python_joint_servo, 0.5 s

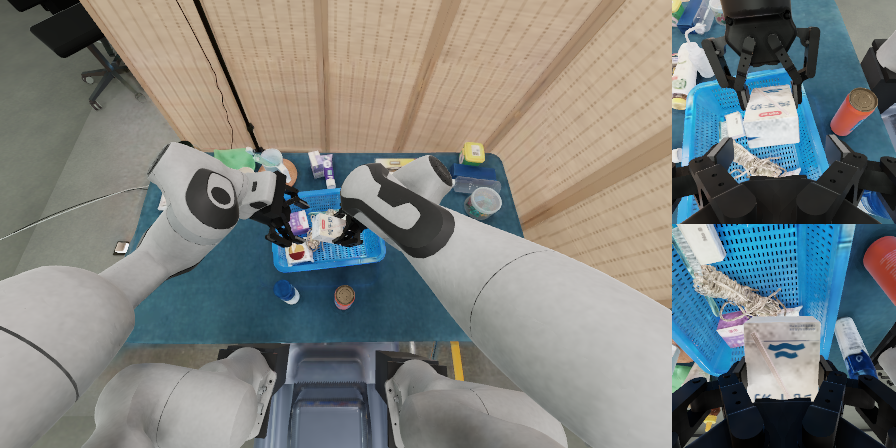R joints 5 -8 18 -146 54 134 22, 394 8 208, -6 56 -82, -100 -9 1, 59. L joints -5 -24 0 -154 -49 124 70, 379 92 269, 2 -63 -77, -100 0 -3, 85. Camera 134 -1 871, 38 2 -92, 6 -100 1
right.servo_j([0.080, -0.148, 0.310, -2.556, 0.948, 2.345, 0.377])
right.gripper.move(0.059)
left.servo_j([-0.090, -0.422, 0.001, -2.684, -0.853, 2.160, 1.227])
left.gripper.move(0.085)

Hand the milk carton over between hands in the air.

right.servo_j([0.079, -0.193, 0.312, -2.586, 0.987, 2.341, 0.375])
right.gripper.move(0.020)
left.servo_j([-0.090, -0.435, -0.015, -2.690, -0.888, 2.176, 1.168])
